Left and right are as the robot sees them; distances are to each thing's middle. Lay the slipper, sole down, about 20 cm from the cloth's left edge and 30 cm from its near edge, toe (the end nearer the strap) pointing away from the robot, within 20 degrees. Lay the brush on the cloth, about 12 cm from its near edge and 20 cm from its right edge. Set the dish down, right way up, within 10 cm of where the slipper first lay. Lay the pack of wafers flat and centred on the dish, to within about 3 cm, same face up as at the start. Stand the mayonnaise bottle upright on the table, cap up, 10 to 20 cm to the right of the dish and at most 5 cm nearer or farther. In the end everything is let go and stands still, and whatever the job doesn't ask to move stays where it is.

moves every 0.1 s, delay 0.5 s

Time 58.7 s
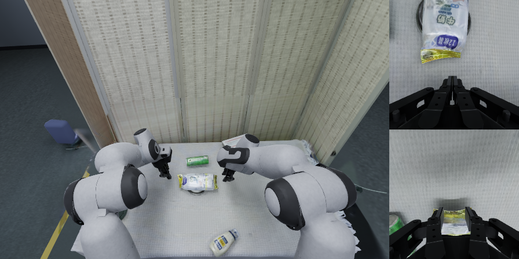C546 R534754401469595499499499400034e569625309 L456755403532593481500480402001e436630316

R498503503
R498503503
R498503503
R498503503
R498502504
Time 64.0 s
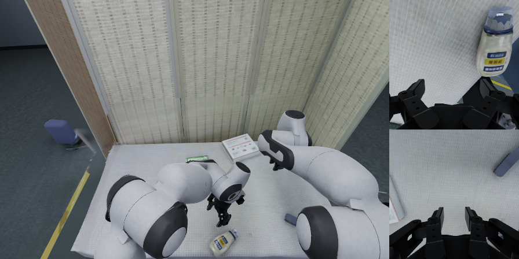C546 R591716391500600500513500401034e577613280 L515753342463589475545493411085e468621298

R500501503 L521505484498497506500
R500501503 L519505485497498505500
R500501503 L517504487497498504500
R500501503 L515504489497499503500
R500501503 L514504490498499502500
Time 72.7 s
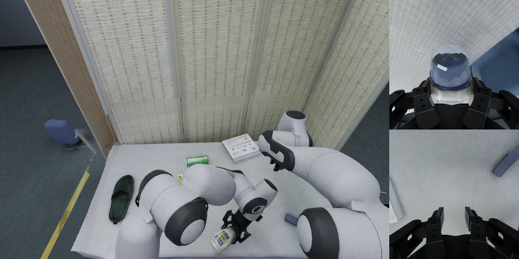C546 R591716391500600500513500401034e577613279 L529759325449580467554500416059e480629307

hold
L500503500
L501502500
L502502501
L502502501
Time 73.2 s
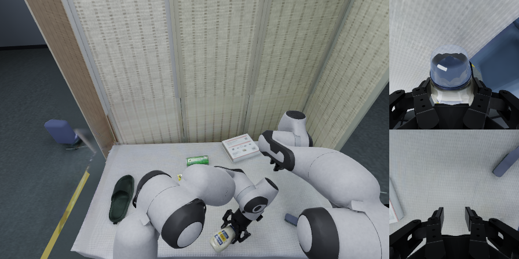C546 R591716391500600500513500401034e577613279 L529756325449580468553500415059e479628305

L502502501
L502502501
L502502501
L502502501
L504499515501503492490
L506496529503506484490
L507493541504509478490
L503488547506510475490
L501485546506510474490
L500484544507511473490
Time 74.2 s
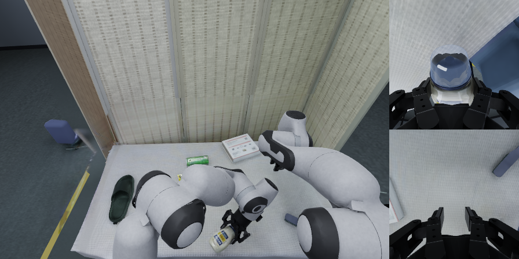C546 R591716391500600500513500401034e577613279 L528757325449580468553499415059e478627305

L501485542507511474490
L501485541507512474490
L502486540507512474490
L503487540507511474490
L503487541507511474490
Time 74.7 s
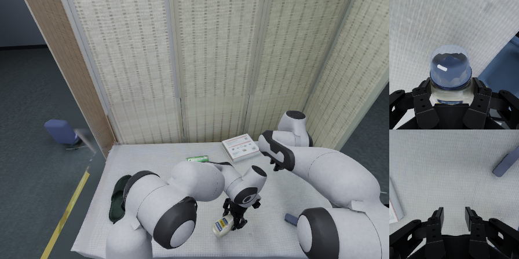C546 R591716391500600500513500401034e577613279 L532755343473593475542488410059e472624303

L504487542508511474490
L505487542508511474490
L505487543508511475490
L507488543507511475490
L509490545507511474490
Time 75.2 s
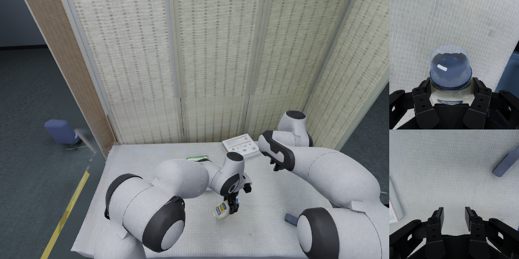C546 R591716391500600500513500401034e577613279 L534750361507598483523481404059e464621301

L512491547506511473490
L514491550506511472490
L516491552506511472490
L517490553506511471490
L518491552505511471490e469537548
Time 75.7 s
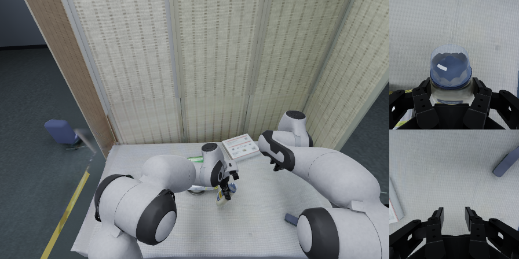C546 R591716391500600500513500401034e577613279 L534745377536592487505484401059e457622305

L518491551504511470490e469543550
L517506544503510474490
L516518537502508478490
L515521525501506484490
L514524515500504489490
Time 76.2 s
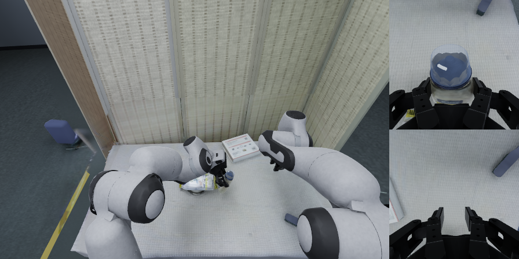C546 R591716391500600500513500401034e577613279 L536742392560579488489492401059e449629315

L512522508499502493490
L510519505500502496490
L508517504
L506515505
L506512505
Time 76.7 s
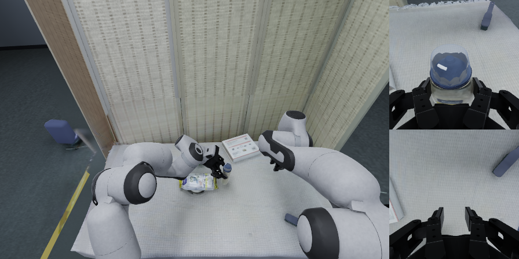C546 R591716391500600500513500401034e577613279 L538747404575564484480499402059e441641328

L505512505
L504513505
L504515505
L504516505
L504516505
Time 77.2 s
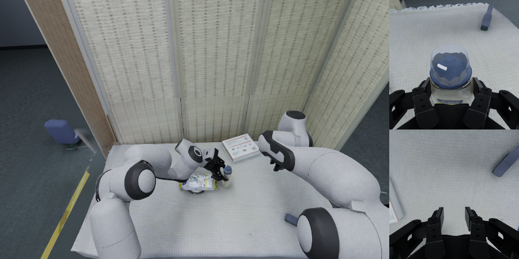C546 R591716391500600500513500401034e577613279 L539753403577561482478499402059e440647333

L505513505
L505510505
L505508505
L504507505
L504506504
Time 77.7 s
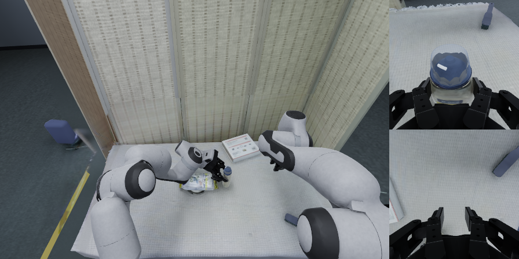C546 R591716391500600500513500401034e577613279 L539755404578560482479499402059e439649334

L503504502
L501502501
hold
L498500500
L498500500
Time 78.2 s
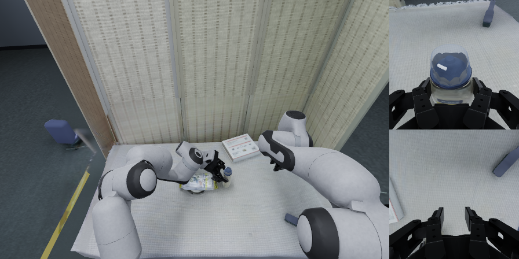C546 R591716391500600500513500401034e577613279 L540757404577561483478500402059e440650335

hold
hold
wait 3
L499500499499499500526
L499500499499500500526
L499500499500500500526
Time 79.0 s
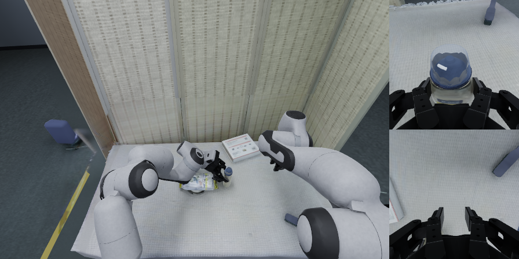C546 R591716391500600500513500401034e577613279 L541758405577562483478501402059e441651335

L499500499500500500519
L499500499500500500510
hold
hold
hold
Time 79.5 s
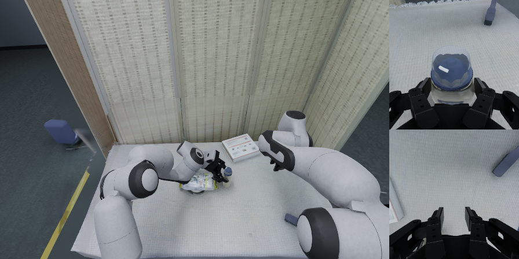C546 R591716391500600500513500401034e577613279 L541758405577562483479500402075e441651335

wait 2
L500500498
L500500498
L484487502
L468473505
L456457507
L451444506
L452438503
L457436500
L473454495
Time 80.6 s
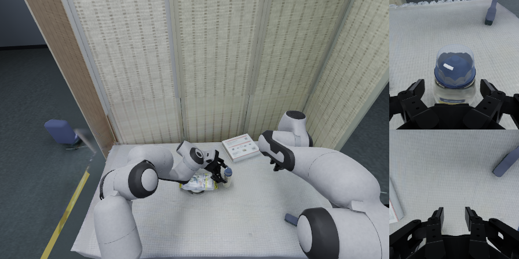C546 R591716391500600500513500401034e577613279 L537755407577562484480500402085e439648333

L487473492
L498489490
L503498490
L504499492
L502498495
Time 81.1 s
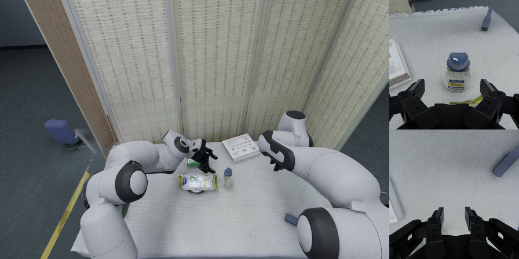C546 R591716391500600500513500401034e577613279 L521737412578561485480501402085e434641326

L500497499
L500496501
L499496501
L499497501
L499498501
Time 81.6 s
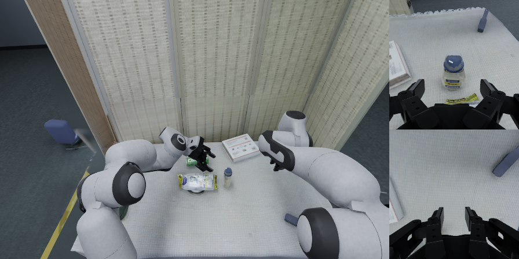C546 R591716391500600500513500401034e577613279 L520735409577562483478500402085e434637323

hold
hold
hold
hold
hold
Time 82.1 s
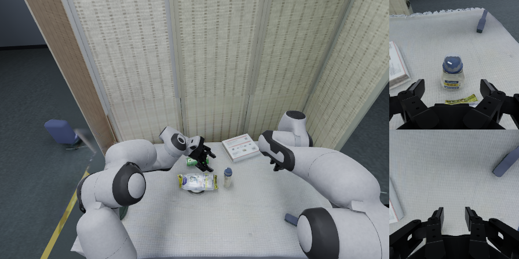C546 R591716391500600500513500401034e577613279 L520734409576562483478500402085e434637323

hold
hold
hold
hold
hold
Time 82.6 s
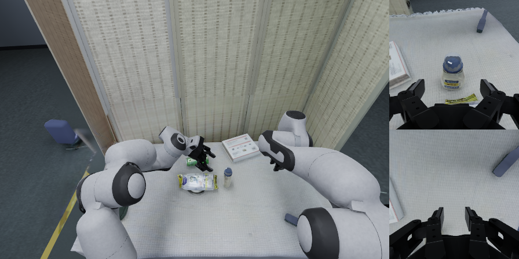C546 R591716391500600500513500401034e577613279 L520734409576562483478500402085e434637323

hold
hold
hold
hold
hold
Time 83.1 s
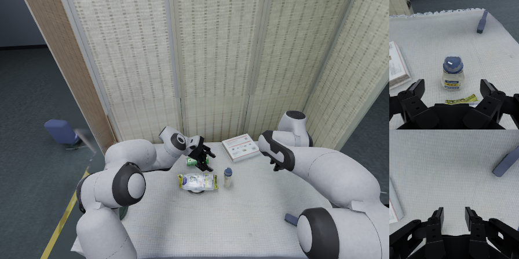C546 R591716391500600500513500401034e577613279 L520734409577562483479500402085e434637323

hold
hold
hold
hold
hold
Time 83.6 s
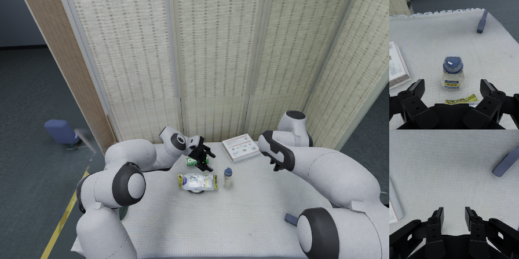C546 R591716391500600500513500401034e577613279 L520734409577562483479500402085e434637323

done
